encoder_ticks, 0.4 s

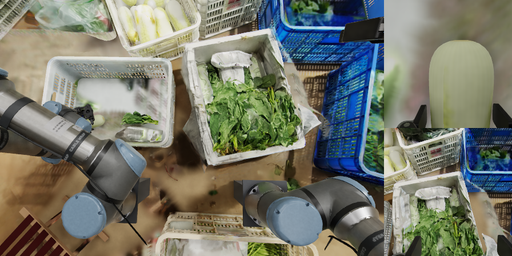R joints -72 -54 -112 -77 83 15, 382 -324 792, 47 2 -88, 2 -100 -1, 87. L joints -31 -159 -119 8 90 128, 341 580 39, 0 0 -100, -94 -35 0, 79. Camera 150 -14 1129, 16 2 -99, 2 -100 -1
1232,1428,778,1177,2987,2222,87,1697,238,690,2144,3075,3508,79

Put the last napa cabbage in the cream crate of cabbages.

1232,1428,778,1177,2987,2222,87,1697,248,684,2140,3075,3508,40
